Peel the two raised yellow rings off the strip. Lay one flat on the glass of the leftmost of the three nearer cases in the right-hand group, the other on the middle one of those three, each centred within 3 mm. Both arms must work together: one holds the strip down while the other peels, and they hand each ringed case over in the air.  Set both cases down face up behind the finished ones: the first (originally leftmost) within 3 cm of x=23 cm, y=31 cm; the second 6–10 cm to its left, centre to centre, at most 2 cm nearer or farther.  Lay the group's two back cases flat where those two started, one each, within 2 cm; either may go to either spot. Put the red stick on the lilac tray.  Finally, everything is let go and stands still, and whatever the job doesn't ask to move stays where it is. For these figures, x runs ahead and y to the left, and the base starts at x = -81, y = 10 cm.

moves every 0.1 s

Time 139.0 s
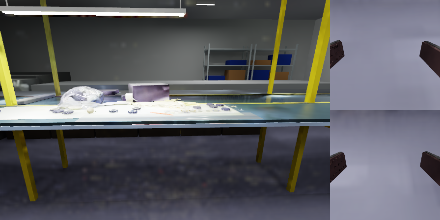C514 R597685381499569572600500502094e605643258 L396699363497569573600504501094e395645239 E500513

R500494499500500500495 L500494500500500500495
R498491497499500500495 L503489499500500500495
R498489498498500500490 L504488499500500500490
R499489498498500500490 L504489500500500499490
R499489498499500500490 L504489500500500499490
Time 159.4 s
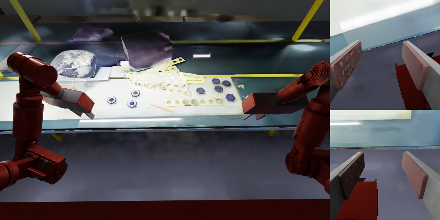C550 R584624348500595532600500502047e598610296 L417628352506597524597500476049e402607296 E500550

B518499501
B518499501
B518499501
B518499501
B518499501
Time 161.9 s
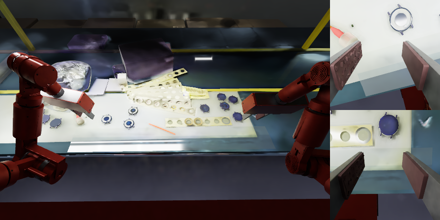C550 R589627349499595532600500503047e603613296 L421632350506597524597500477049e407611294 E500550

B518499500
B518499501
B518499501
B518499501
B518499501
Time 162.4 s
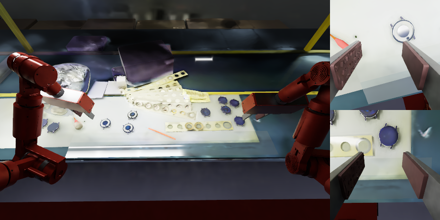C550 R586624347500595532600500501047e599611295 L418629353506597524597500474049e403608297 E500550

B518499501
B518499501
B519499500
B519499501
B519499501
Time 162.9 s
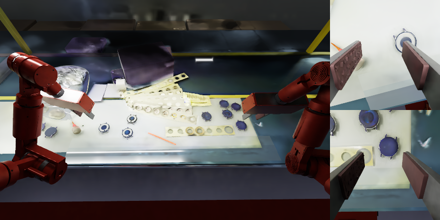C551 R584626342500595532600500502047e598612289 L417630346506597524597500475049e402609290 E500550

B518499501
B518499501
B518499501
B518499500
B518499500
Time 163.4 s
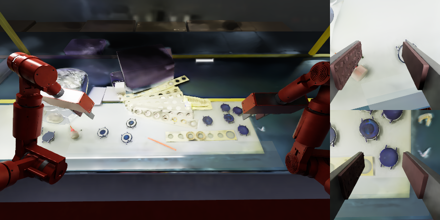C550 R586630345500595532600500501047e600616293 L419635351506597524597500475049e403614295 E500550

B518499501
B518499501
B518499501
B518499501
B518499501
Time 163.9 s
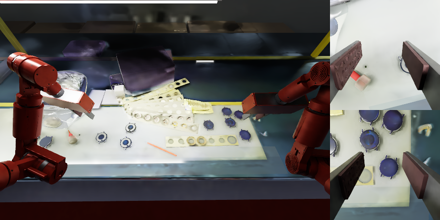C550 R587626347500595532600500501047e600612295 L419631353506597524597500475049e404610297 E500550

B518499501
B518499501
B519499501
B519499500
B519499500
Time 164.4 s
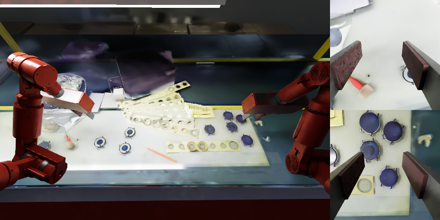C550 R590626352500595532600500502047e604612300 L422631356506597524597500476049e408610299 E500550

B518499501
B518499501
B518499501
B518499501
B518499501
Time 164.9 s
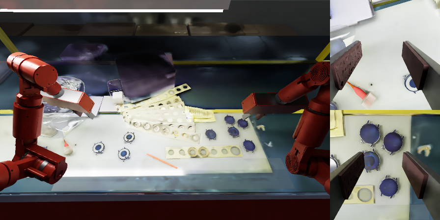C551 R588633345500595532600500502047e602619293 L420638349506597524597500476049e406617292 E500550

B518499501
B518499501
B513499500
B508499500
hold
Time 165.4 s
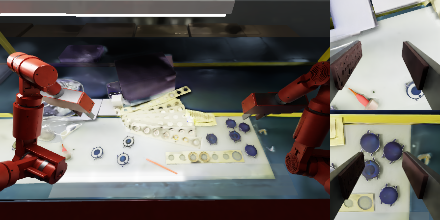C550 R586627348500595532600500502047e600613296 L419632352506597524597500476049e404611296 E500550

hold
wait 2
L504500502501502500500e500500500
L517503505503509499500e500502498
L534507508505517498500e501504496
L549511508506523497500e501505495
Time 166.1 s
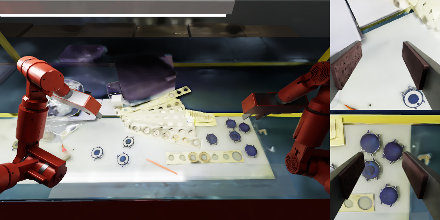C550 R586627348500595532600500502047e600613296 L429634355513595528591500458049e404612295 E500550

L564514503507529496500e501507494
L577516494508533494500e501508492
L585517483508535492500e501509491
L589517471507535490500e502509490
L588516458506534488500e502509490
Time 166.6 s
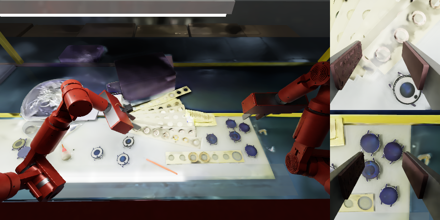C550 R586627348500595532600500502047e600613296 L474642347544586524547500411048e405617290 E500550

L583513448504532487500e502509489
L573509444503528487500e503508490
L562505444502523487500e502507491
L548503450501518489500e501506492
L533501461500513491500e501504494
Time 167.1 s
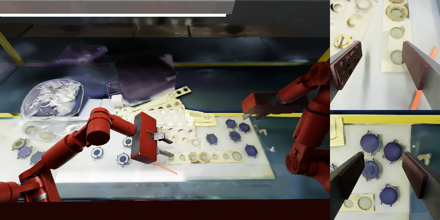C550 R586627348500595532600500502047e600613296 L509646320569572502503500400048e406621286 E500550

L518500477500508495500e501502496
L506500492e501500499
hold
hold
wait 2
R491502498499495499500e497499501
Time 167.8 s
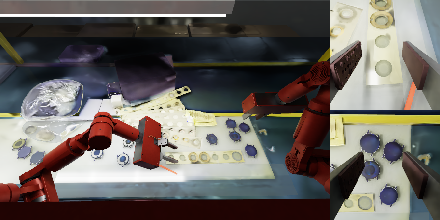C550 R586627348500595531600499503047e599613296 L511646316571571499498500400049e406622285 E500550

R469510493496481496500e490501500
R444519483493464493500e482502499
R428526470490452491500e477503498
R424530458489447491500e474503496
R431530450489447492500e474503495
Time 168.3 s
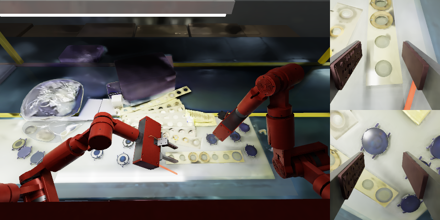C550 R554640332497599513566493574047e590615295 L511646316571571499498500400048e406622285 E500550

R444526449489452493500e476502495
R460520457491462495500e481501496
R478512473494478497500e489500497
R493504490498493499500e496499499
hold
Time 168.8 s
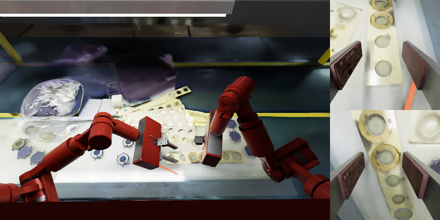C550 R539648317500600500524500597047e583616293 L511646316571571499498500400048e406622285 E500550

hold
hold
hold
R500501500 L502502500500499500460
R501503501 L503504500500499500460
R501503501 L502504500500500500469
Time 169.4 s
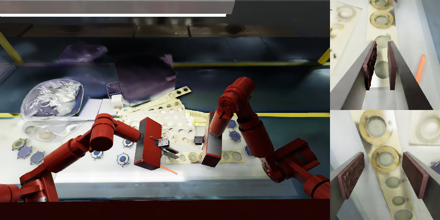C550 R539649317500600501524499597047e583616293 L512648316571571499499500400006e407622284 E500550

R501503500 L502504500500500500488e509505491
R501503500 L502504500e510506489
R501503500 L503503500
R501502500e506498504 L501502501
R501502500e506497504 L501502500
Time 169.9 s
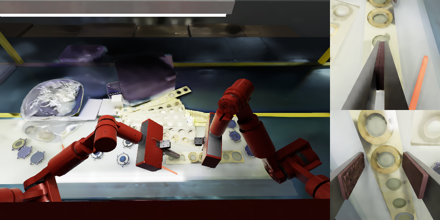C550 R539650317500600500524500597047e584616293 L513650316571571499498500400000e410624281 E500550

R501503501 L502503500
R501503501 L503503500
R501502500 L502502500e506503494
L500503500e504504493
L499504500
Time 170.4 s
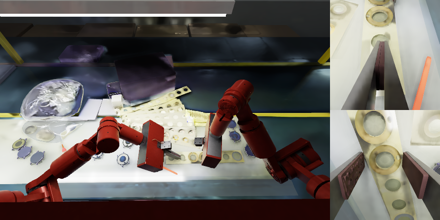C550 R539651317500600501524500597047e585616293 L514651315571571499498500400000e411625280 E500550

L498503500
L498502500
L498503500
L499503500
Re503497504 L499502500
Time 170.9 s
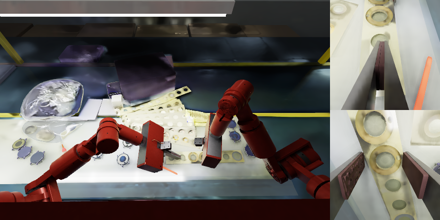C550 R539651317500600500524500597047e585616293 L514652316572570499498500400000e411625279 E500550

Re503497504 L499502501
hold
hold
hold
hold
hold
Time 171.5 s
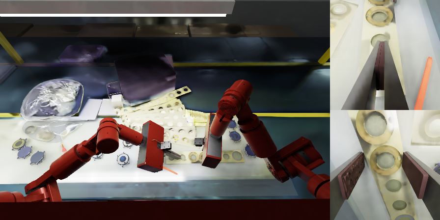C550 R539651317500600501524499597047e586616293 L515652316572570499498500400000e411625279 E500550

hold
hold
L498501500
L498501500
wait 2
R501500501500499500500
R502499501
R503499501
R503500501
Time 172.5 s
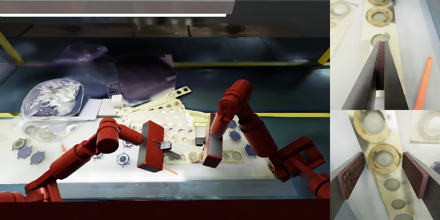C550 R540652317500600501523499597047e587616294 L514651316572570499498500400000e411625279 E500550

R502502501
R500504500
R500504500
R500504500
R500502500
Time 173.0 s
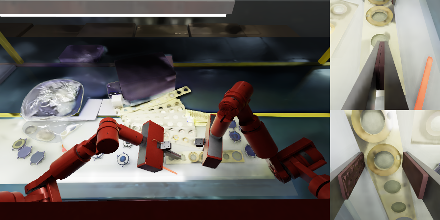C550 R540653317500600501523500597047e588617293 L514652316572570499498500400000e411625279 E500550

hold
R500500500499500499495
R501500500499500499495
R500500500500500500490
R500500500500500500490
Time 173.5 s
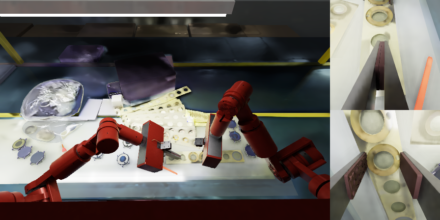C550 R540653317500600500523500597040e588616293 L514652316572570499498500400000e411625279 E500550

R501500500500500500490
R500500500500500500495
R500500500500500500495
R500493500500500500495
R500486500500500500505
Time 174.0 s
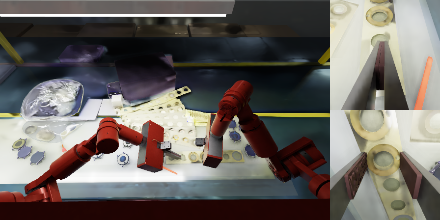C550 R541652317501600500523500597040e588616294 L514652316572570499498500400000e411625279 E500550

R500484500
R500484500
R499491500
R499498500
R500499500
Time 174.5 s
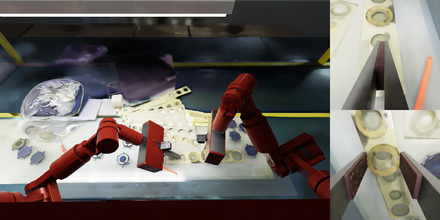C550 R541647318501600500524499597040e587613296 L514652316572570499498500400000e411625279 E500550

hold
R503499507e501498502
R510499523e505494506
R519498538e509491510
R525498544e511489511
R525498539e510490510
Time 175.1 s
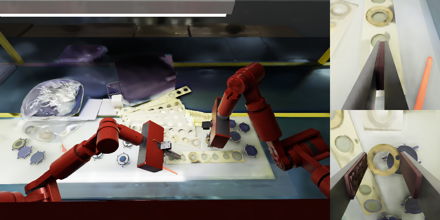C550 R549646333500600500522500597040e589610299 L514652316572570499498500400000e411625279 E500550

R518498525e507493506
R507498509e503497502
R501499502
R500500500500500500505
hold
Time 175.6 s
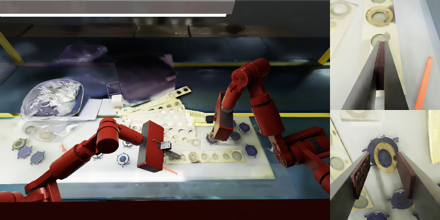C550 R552646338501600500523500597032e591609301 L514652316572570499498500400000e411625279 E500550

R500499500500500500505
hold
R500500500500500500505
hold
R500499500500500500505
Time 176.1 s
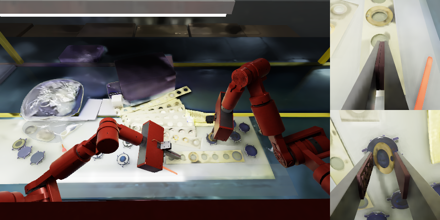C550 R552646338501600500523500597024e591609301 L514652316572570499498500400000e411625279 E500550

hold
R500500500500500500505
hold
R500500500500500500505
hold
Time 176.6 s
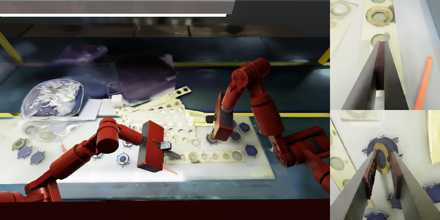C550 R552646338500600500523500597016e591609301 L514652316572570499498500400000e411625279 E500550

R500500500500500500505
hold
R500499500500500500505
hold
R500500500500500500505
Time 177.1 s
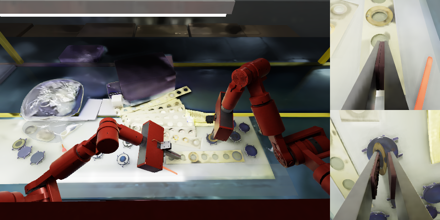C550 R552646338500600500523500597008e591609301 L514652316572570499498500400000e411625279 E500550

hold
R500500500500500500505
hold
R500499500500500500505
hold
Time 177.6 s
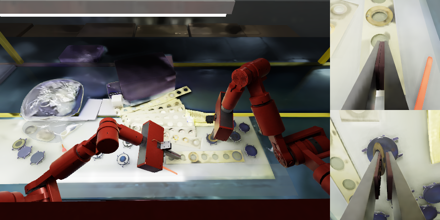C550 R552646338500600500523500597005e591609301 L514652316572570499498500400000e411625279 E500550

R500500500500500500514
R500500500500500500508
hold
hold
hold
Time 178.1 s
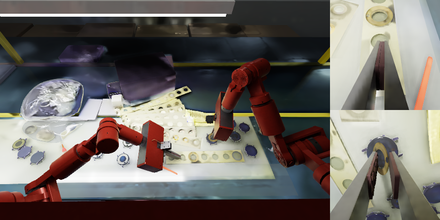C550 R552646338500600500523500597013e591609301 L514652316572570499498500400000e411625279 E500550

hold
hold
R500500500500500500509
R500500500500500500509
hold
hold
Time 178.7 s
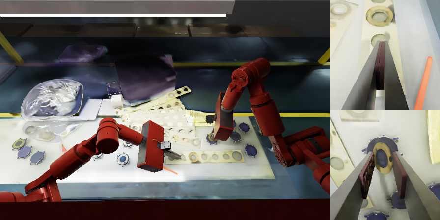C550 R552646338500600500523500597022e591609301 L514652316572570499498500400000e411625279 E500550

hold
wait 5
R500501500500500500508
R500502500500500500508
R500504500500500500508
R500505501500500500506
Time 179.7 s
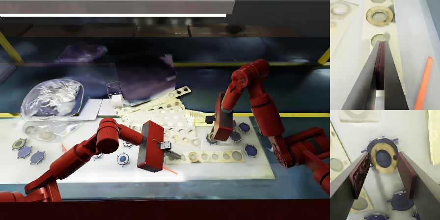C550 R552647338500600500523500597035e591609301 L514652316572570499498500400000e411625279 E500550

R500503501
R500503501500500500506
R501504502500500500506
R501503501
R500502501500500500506e495503496
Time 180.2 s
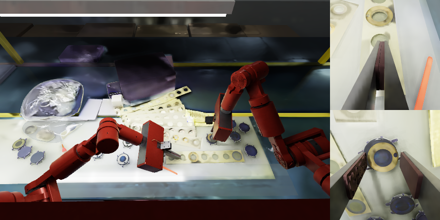C550 R553649339500600501524499597043e591610300 L514652316572570499498500400000e411625279 E500550

R500502502500500500506e494503497
R500502502500500500508
R501501502500500500507
hold
hold
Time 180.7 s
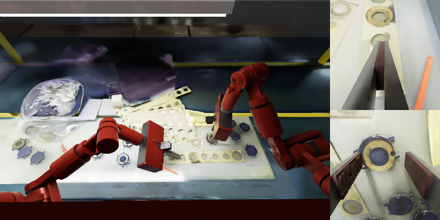C550 R553650339500600500524500597053e590610299 L514652316572570499498500400000e411625279 E500550

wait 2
R499502499
R498503498
R499502498
R499502498
R498503498
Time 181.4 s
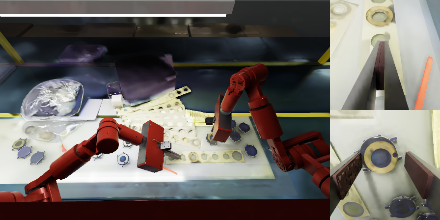C550 R553651339500600500524500597053e590611299 L514652316572570499498500400000e411625279 E500550

R498502498
hold
hold
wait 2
R500500500500500500495
R500500500500500500495
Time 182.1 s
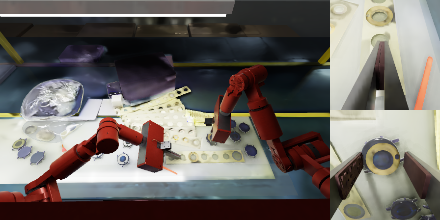C550 R552651338500600500524500597050e590612298 L514652316572570499498500400000e411625279 E500550

R500500500500500500490
R500500500500500500490
R500500500500500500490
R500500500500500500493
R500500500500500500495
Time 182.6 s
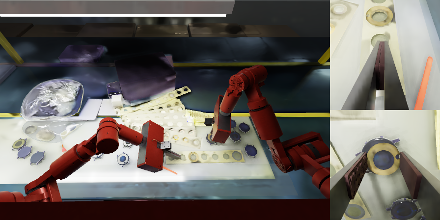C550 R552651338500600500524500597039e590612298 L514652316572570499498500400000e411625279 E500550

R500500500500500500495
R500499500500500500495
R500499500500500500505
R501500500
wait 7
R500498500
R499497500
R500497500
R500496500
R500497500
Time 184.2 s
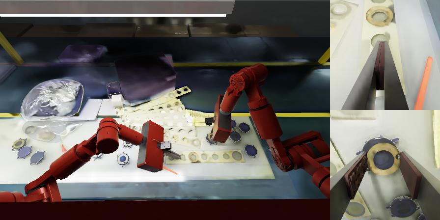C550 R552650338501600500524500597039e590611299 L514652316572570499498500400000e411625279 E500550

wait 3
R499500499
R498500499
R498500498
R498500497
R499500498
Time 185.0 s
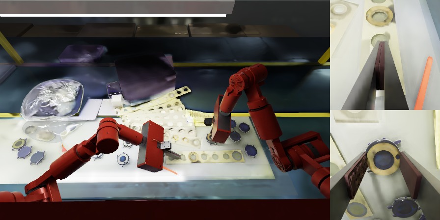C550 R551650338500600500524500597039e589611298 L514652316572570499498500400000e411625279 E500550

R500501500
R500502500
R500502500
hold
Re495501498
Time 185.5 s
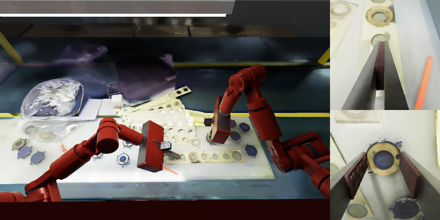C550 R551651338500600501524499597039e589612298 L514652316572570499498500400000e411625279 E500550

Re495501498
hold
hold
hold
hold
R500500499
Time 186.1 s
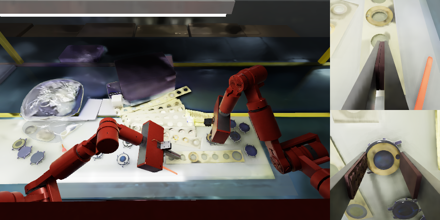C550 R551651338500600500524499597039e588612298 L514652316572570499498500400000e411625279 E500550

hold
R500501499
hold
hold
hold
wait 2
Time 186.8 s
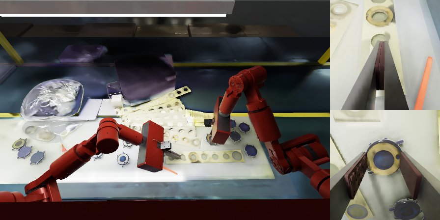C550 R551651337500600500524500597039e588612297 L514652316572570499498500400000e411625279 E500550

R500500499500500500517
R500500499500500500517
R500500500500500500505
hold
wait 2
R500494500
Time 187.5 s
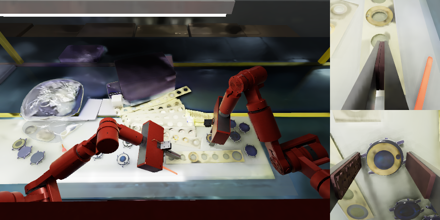C550 R551651337501600500524500597056e588612297 L514652316572570499498500400000e411625279 E500550

R500489500
R500487501
R500487500
R500492500
R499498500
